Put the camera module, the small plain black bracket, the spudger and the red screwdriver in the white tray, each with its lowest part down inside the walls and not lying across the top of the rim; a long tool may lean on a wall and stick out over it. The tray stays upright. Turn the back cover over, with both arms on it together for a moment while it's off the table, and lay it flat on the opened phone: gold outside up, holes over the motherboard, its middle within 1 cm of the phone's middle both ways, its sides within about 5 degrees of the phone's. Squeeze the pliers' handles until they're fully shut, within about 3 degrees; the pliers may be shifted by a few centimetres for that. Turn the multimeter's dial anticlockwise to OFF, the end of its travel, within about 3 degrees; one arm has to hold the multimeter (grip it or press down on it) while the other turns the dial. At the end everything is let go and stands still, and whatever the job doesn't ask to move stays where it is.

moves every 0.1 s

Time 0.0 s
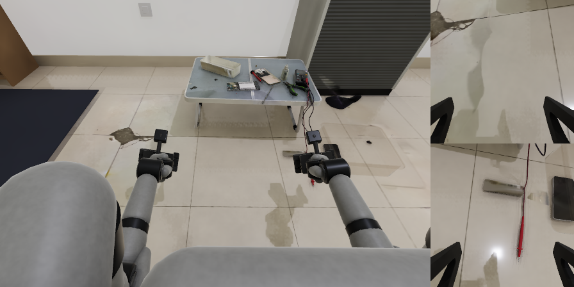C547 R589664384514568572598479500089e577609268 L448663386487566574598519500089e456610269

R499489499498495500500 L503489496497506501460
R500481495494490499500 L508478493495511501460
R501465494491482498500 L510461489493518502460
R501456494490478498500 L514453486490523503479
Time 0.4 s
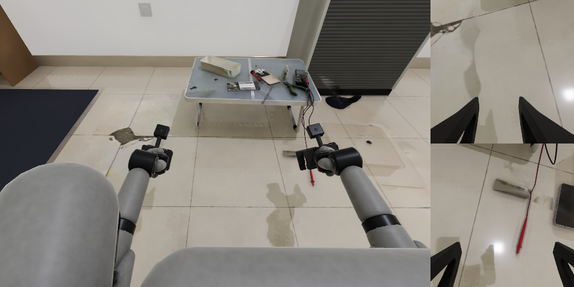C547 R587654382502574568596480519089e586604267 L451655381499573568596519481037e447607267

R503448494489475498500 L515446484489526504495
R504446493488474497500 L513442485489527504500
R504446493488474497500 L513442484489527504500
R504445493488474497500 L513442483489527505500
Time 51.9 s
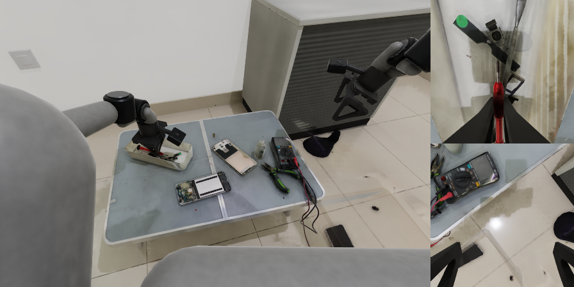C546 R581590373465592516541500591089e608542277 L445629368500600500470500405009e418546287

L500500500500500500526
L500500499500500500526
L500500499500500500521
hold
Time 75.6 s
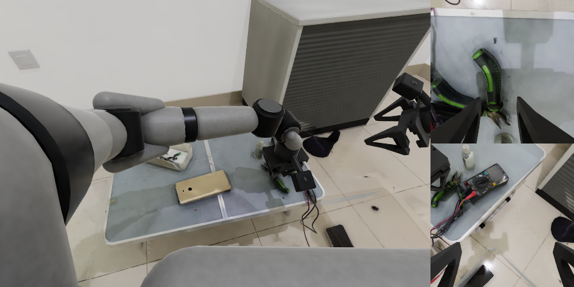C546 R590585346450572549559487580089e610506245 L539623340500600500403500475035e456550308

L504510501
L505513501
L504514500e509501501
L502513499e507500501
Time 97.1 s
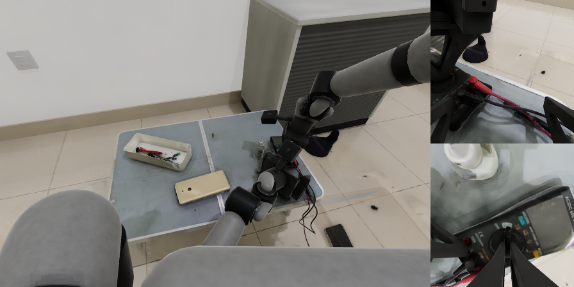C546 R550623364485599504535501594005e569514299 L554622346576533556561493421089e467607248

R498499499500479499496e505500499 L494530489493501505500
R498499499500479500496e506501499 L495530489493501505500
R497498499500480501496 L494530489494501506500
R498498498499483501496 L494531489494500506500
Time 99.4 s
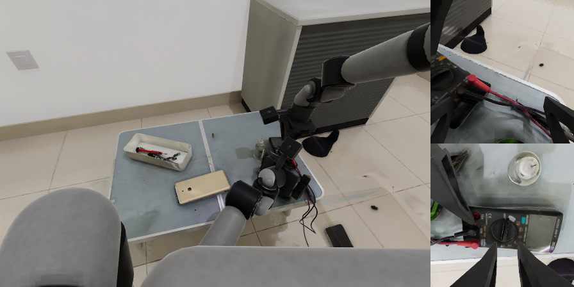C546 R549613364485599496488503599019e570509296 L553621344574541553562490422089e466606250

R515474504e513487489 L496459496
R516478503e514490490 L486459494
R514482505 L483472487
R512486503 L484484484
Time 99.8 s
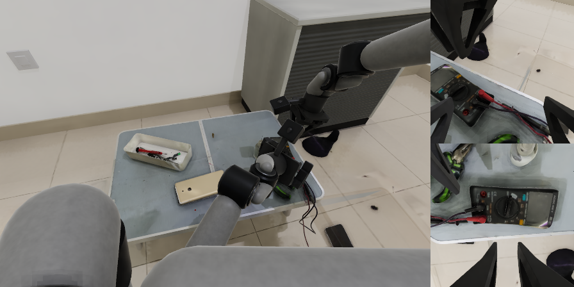C546 R555606364485599495490504599019e573506293 L548606343574540554562491422089e464606251

R508488504 L488489487
R506491504 L492492489
R504495503 L496496492e489498501
R504497503 L498498493e490498502
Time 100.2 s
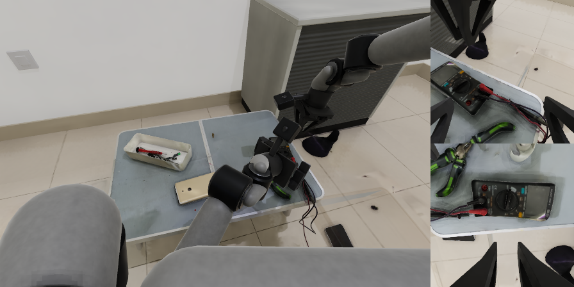C546 R556603364485599495490503599019e574504292 L545603339574540554562490422089e461606250

R503498503 L498500497
R502499503 L500499498
R502499503
R502499503
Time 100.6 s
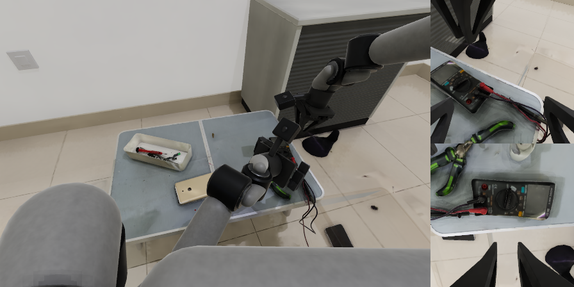C546 R557603364485599495490503599019e574504292 L544602339574541554562491422089e460605250

R501499503
R500499502
R499499502
hold
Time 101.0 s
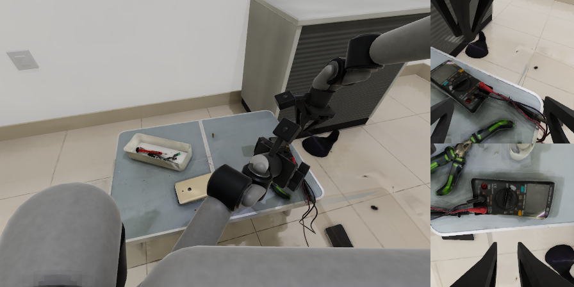C546 R557603364485599496490503599019e574504292 L544602339574541554562491422089e460605251

hold
hold
hold
hold
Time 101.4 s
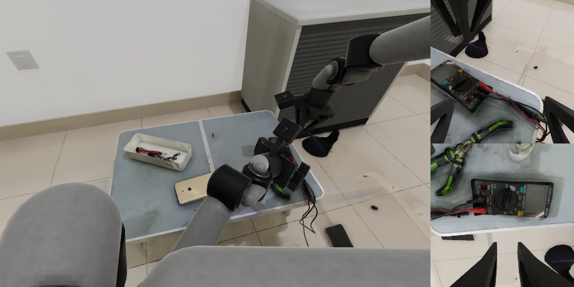C546 R556602364485599496490503599019e574504292 L545602339574541553562491422089e459605251

hold
hold
hold
hold
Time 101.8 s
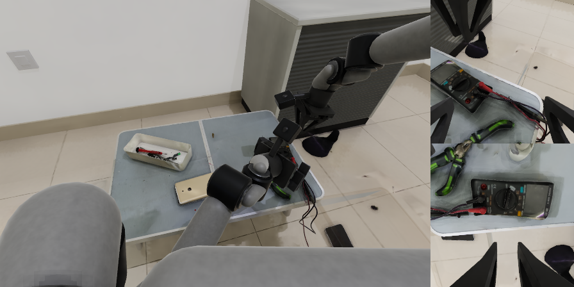C546 R556602364485599496490503599019e574504292 L545602339574541553562491422089e459605251

hold
hold
hold
hold
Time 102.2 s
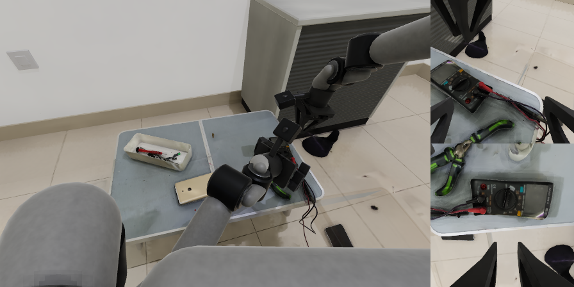C546 R556602364485599496490503599019e574504292 L545602339574541553562491422089e459605251

done
